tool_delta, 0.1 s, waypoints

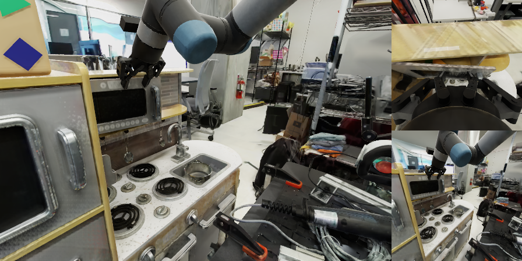R -181 78 606, -45 77 46, 71 -1 71, 58. Camera 473, 1 35 94, 100 -3 0

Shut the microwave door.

R502503510501500499501
